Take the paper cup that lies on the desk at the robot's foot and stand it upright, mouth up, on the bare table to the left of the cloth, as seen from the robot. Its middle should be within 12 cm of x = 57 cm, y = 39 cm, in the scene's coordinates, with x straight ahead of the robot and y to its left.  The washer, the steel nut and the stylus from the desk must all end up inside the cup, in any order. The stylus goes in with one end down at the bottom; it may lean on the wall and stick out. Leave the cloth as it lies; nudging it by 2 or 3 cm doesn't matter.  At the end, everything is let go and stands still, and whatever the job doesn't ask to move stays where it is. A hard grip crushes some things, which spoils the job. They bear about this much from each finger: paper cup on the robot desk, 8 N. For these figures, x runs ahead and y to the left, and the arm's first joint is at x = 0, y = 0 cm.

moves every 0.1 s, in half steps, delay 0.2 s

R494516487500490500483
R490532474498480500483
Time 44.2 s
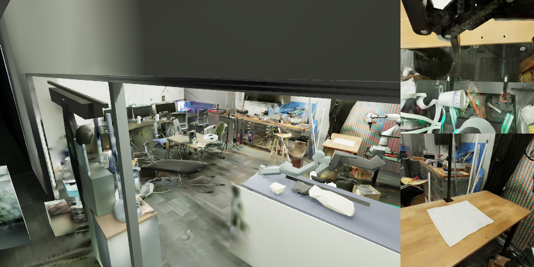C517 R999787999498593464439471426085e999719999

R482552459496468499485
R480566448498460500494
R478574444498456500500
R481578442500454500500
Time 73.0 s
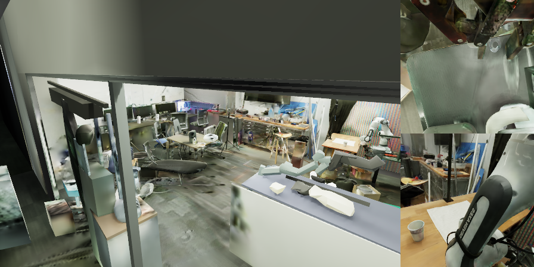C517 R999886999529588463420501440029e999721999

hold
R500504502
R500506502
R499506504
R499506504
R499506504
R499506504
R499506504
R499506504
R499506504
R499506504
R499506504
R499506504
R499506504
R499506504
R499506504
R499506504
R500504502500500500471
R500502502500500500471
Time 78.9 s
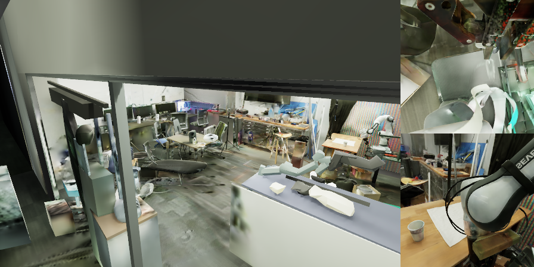C517 R999852999528588462420500441014e999710999

R372476567521498509490e432508492
R333468586526498512490e410514490
R301464597528498514490e390522493
R280464604530498515490e373530499
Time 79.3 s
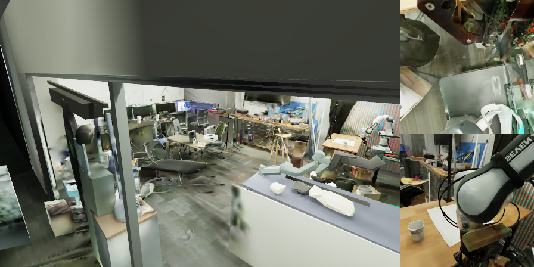C517 R999849999524592468420500440014e999710999

R268464604530496515490e362540505
R266466600528496514490e358550513
R272470590526498516490e361558521
R285472582522500516490e370562529
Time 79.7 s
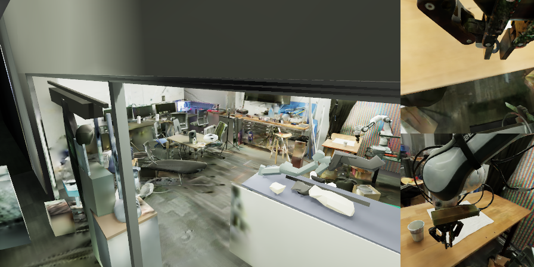C517 R999841999514598484420501440014e999713999

R307476573518500515490e386564533
R332480563514500512490e402562533
R367484548509500509490e420554530
R408492532505500505490e443542526
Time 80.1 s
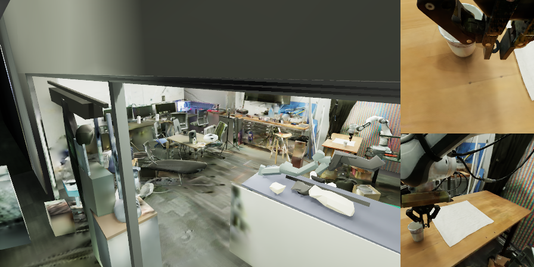C517 R999834999504600497420501440014e999720999

R447498516e463528519
R473500504
R488502498
R495500495
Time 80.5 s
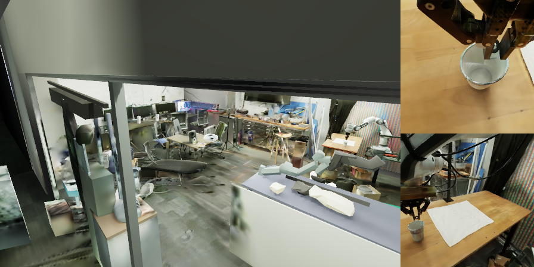C517 R999833999500600501419500441014e999725999

R499502496
R499502494
R499502496
hold
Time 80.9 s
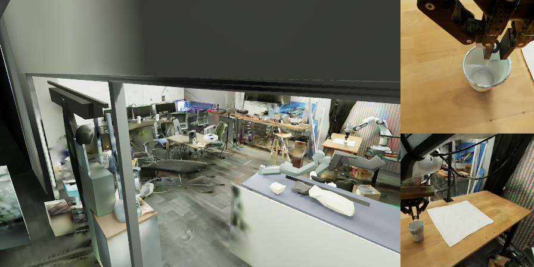C517 R999833999500600501420501441014e999726999

hold
hold
hold
hold
